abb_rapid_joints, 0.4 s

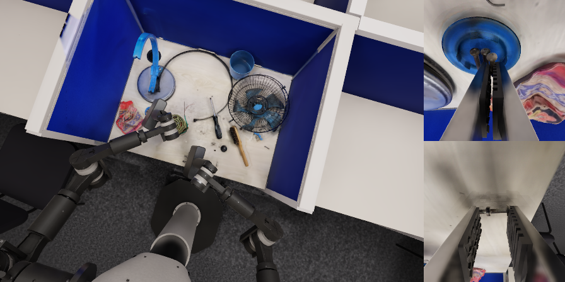R joints 133 -99 21 70 46 -71 -23, 420 62 24, 0 44 -90, -100 0 0, 21. L joints 35 93 -17 -50 -28 100 50, 586 306 31, 10 50 -86, -98 18 -1, 2. Camera 435 -57 1228, 9 2 -100, 28 -96 0
T_ROB_R: MoveAbsJ [132.7,-99.3,20.6,70.2,46.4,-71.1,-22.9], vmax, fine, tool0;
T_ROB_R: g_MoveTo 20.7;
T_ROB_L: MoveAbsJ [35.4,92.7,-17.1,-49.8,-28.3,99.7,49.8], vmax, fine, tool0;
T_ROB_L: g_MoveTo 2.4;

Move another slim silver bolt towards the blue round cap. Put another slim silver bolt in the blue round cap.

T_ROB_R: MoveAbsJ [132.7,-99.4,20.2,69.4,46.3,-70.7,-22.4], vmax, fine, tool0;
T_ROB_R: g_MoveTo 0.0;
T_ROB_L: MoveAbsJ [35.5,92.7,-17.1,-49.8,-28.3,99.6,49.8], vmax, fine, tool0;
T_ROB_L: g_MoveTo 0.0;
